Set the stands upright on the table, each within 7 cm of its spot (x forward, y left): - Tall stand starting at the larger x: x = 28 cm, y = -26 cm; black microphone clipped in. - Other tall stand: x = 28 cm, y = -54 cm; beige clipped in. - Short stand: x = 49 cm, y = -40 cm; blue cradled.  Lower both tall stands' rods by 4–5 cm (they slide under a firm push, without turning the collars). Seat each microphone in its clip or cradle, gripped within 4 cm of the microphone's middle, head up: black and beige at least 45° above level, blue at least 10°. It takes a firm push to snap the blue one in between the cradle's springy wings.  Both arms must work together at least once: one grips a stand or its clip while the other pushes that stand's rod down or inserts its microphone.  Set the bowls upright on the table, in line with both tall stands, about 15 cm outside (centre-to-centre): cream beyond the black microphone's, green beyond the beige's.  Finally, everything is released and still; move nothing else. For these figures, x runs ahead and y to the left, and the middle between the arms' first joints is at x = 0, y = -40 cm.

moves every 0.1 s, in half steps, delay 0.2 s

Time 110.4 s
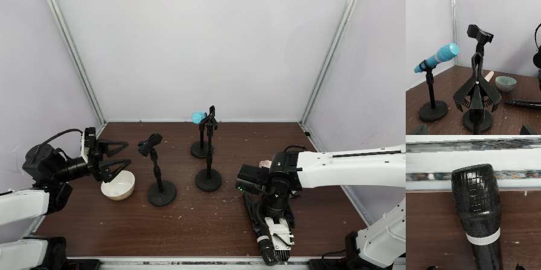C539 R546646317509599493400509501064 L447600351593490536536498407078

R477544507502502510500 L542484527510492498500
R480538506503502508500 L533478525512490499500
R481522507503502508500 L518484518510492498488
R482512505501502507500 L507490512507494499488
R485502504501502507500 L501496507504494500492
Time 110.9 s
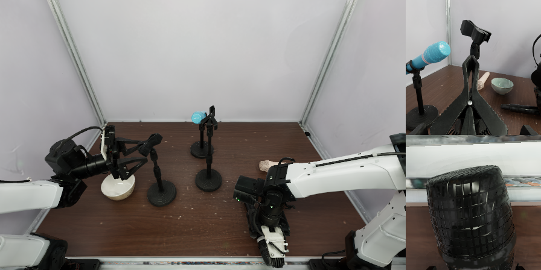C539 R545655317508599493400509501064 L456600354593490535535498406075

R488500503 L501494503507496499500
R490500502 L500492500507498499500
R493500501 L501492498507498499500
R494500499 L501492498
R496500500 L501492498
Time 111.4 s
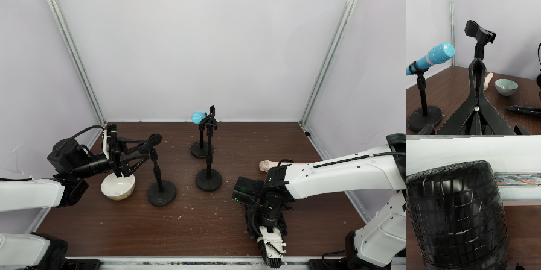C539 R544656318506600494400506501064 L456601356592490537537497407067

R498500499499502502460 L499492497504500500490
R499500497499502502460 L499494497503500499490
R499500497500500500460 L499496497503500499493
R501500498498500499467 L499496497
R500498500500500500467 L499496497
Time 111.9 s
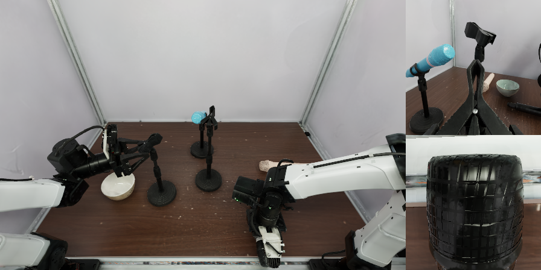C539 R544656318505600494400506502033 L457600356592489537537499407057

R500498500500500500467
L496500498500500500485
L495502497498500499485
L491502496498502499473
L489502495500502500482
